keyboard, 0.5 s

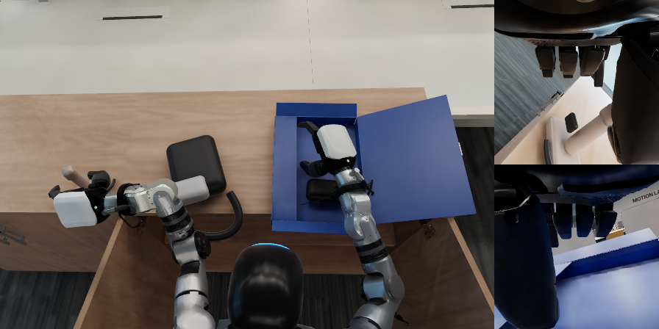R 102 807 486, -49 72 50, 4 59 -80, 90, tips 0 -76 196, 1 -179 207, 12 -114 113, 30 -118 109, 54 -128 112. L -463 742 363, -53 49 70, -84 -18 -52, 68, tips -12 80 196, -13 152 204, -9 106 114, 9 110 112, 30 124 107. Camera 1751, -5 88 47, 100 6 0

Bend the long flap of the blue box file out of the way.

R> a25 r27 i1 q6 l2 x1 L> z8
